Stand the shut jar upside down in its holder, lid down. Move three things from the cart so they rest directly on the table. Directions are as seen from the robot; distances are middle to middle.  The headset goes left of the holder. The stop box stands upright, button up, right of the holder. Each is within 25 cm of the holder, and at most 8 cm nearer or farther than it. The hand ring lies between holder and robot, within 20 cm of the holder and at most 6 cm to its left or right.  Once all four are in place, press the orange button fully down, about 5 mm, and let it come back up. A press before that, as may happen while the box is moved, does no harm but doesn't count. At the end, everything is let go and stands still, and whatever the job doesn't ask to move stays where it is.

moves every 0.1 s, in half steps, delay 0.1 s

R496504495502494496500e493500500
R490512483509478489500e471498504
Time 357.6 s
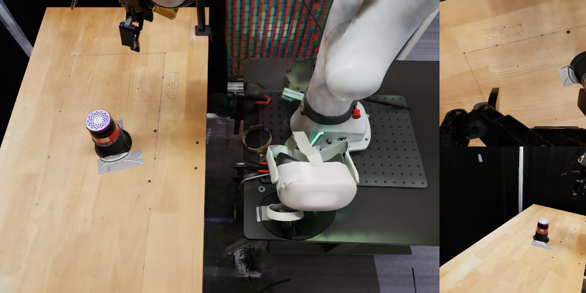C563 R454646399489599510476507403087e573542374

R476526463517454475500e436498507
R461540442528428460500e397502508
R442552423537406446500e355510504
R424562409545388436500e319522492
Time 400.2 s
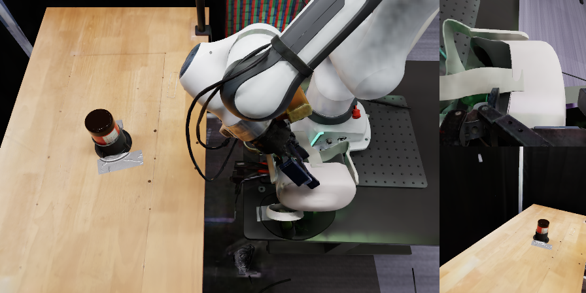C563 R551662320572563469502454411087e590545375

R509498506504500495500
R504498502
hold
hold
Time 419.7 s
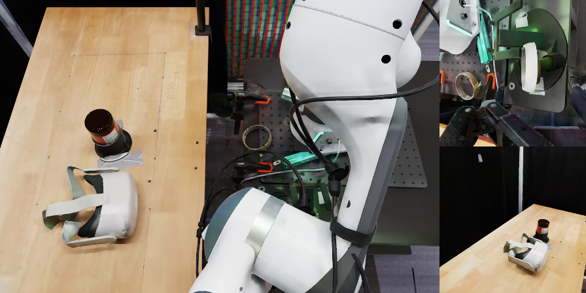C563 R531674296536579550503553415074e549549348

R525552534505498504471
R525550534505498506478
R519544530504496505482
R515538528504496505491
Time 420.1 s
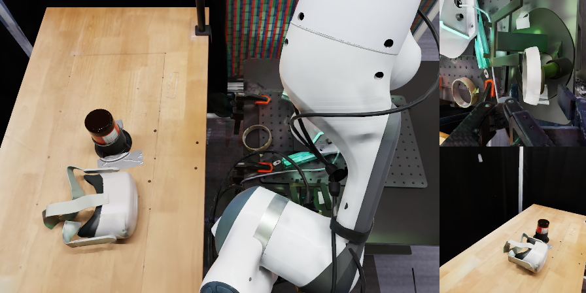C563 R535681300536578551503554416045e549549347

R510530525502496503500
R507524520501496504500
R503518515501496504500
R501512512501496504500
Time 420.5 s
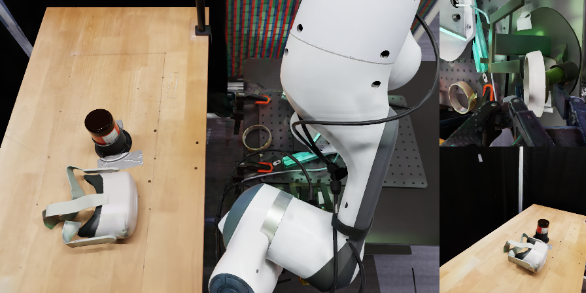C563 R537686303536578552503554416038e548549347

R499506508501496504500
R497504507501496504500
R496502505501496504461
R495500504502496503461
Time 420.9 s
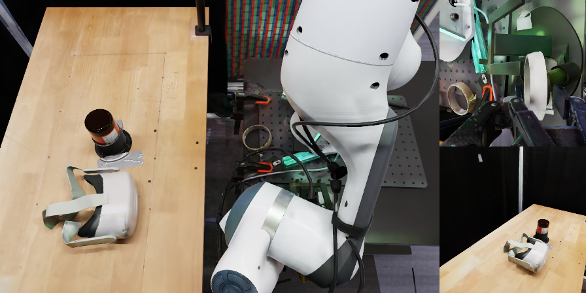C563 R538687304536578551503554416037e548549347

R495500504502496503463
R495500504502496503473
R497500502502496503481
R497500502502496503482
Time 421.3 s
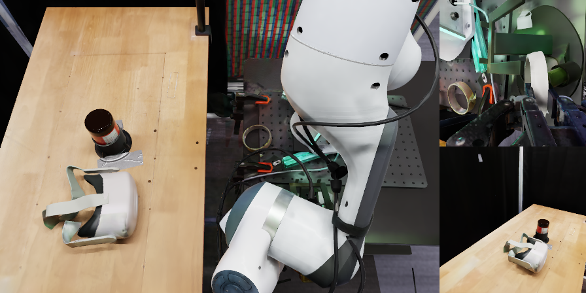C563 R538687304535578552503554416017e548549347

R497500502502498503482
hold
hold
hold
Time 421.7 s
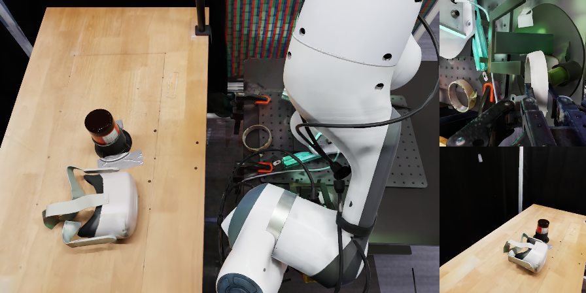C563 R538687304533578553503555416017e549549347

hold
R496494501505508496490
R493490497513514493490
R491486494519520492490
R489482491523524488490
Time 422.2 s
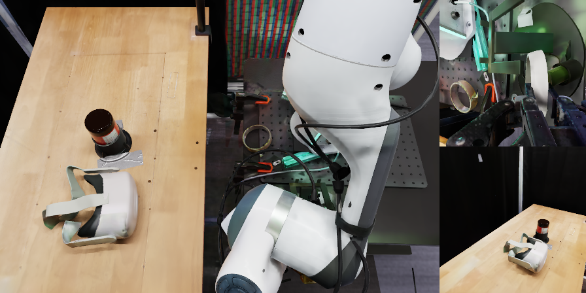C563 R537687304534577554501557418017e548550346

R489480488524526485490
R491478484525528484490
R492478481525528484490
R492476479525528484490
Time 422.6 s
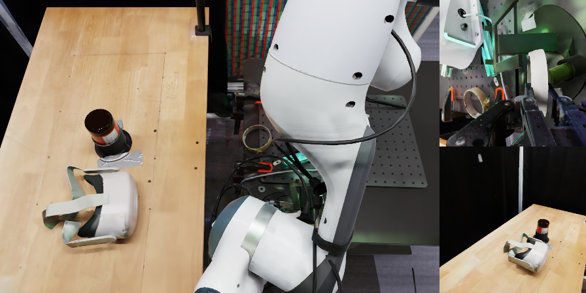C563 R535686304541570558494565425017e543553342

R492476479524528482490
R492474479523528484490
R491474477523528481490
R489474478523528481490
